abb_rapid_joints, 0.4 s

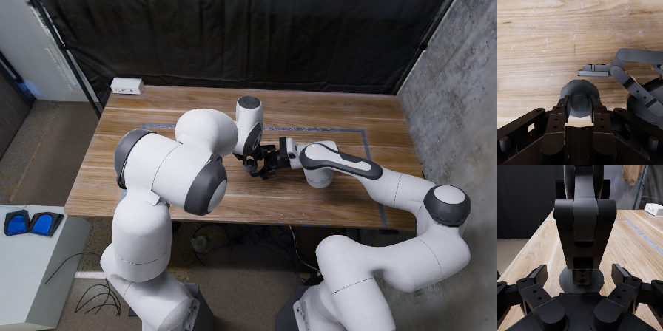R joints -71 85 68 -133 -15 155 -140, 501 -8 107, 1 94 -33, 100 -1 0, 85. L joints -41 17 15 -125 -10 143 -63, 504 -1 120, 0 -3 -100, -2 -100 3, 25. Camera -157 15 1114, 54 -1 -84, 2 -100 2
T_ROB_R: MoveAbsJ [-70.6,84.6,68.1,-132.6,-15.2,154.8,-140.4], vmax, fine, tool0;
T_ROB_R: g_MoveTo 84.7;
T_ROB_L: MoveAbsJ [-40.9,17.4,14.7,-125.1,-9.5,142.5,-63.2], vmax, fine, tool0;
T_ROB_L: g_MoveTo 25.4;

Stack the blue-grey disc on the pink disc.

T_ROB_R: MoveAbsJ [-68.2,82.1,67.7,-131.8,-14.2,155.6,-139.7], vmax, fine, tool0;
T_ROB_R: g_MoveTo 84.9;
T_ROB_L: MoveAbsJ [-41.9,17.4,15.5,-124.5,-7.6,141.3,-65.9], vmax, fine, tool0;
T_ROB_L: g_MoveTo 0.0;
